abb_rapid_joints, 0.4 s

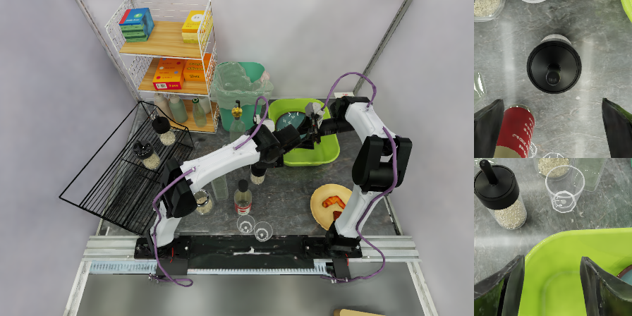R joints -6 114 94 -83 -69 -102, 358 -183 180, 1 94 -34, 100 -1 0, 46. L joints -61 120 118 -74 -29 -60, 265 -52 174, 53 4 -85, 5 -100 -2, 82. Camera -114 17 859, 50 2 -86, 0 -100 -2
T_ROB_R: MoveAbsJ [-5.7,113.7,94.3,-82.7,-68.8,-101.8], vmax, fine, tool0;
T_ROB_R: g_MoveTo 46.1;
T_ROB_L: MoveAbsJ [-60.8,119.8,117.7,-74.2,-29.5,-59.7], vmax, fine, tool0;
T_ROB_L: g_MoveTo 82.2;

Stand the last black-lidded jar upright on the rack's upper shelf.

T_ROB_L: MoveAbsJ [-59.4,119.7,105.9,-61.8,-28.9,-58.1], vmax, fine, tool0;
T_ROB_L: g_MoveTo 83.3;
